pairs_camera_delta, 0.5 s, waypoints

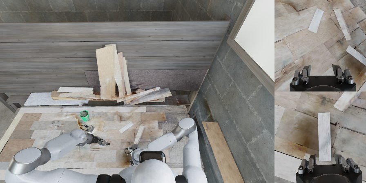R -11 554 1120, -7 53 85, 94 -25 23, 49. L -247 414 1160, 50 42 76, 77 18 -61, 59. Camera 1228, 0 -67 -74

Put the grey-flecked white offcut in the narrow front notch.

R: position x=-1 y=+8 z=+11 rotation rx=+0.0 ry=+0.0 rz=+0.2 grip=+1 | L: position x=+0 y=+0 z=+0 rotation rx=+0.0 ry=+0.0 rz=+0.1 grip=+1
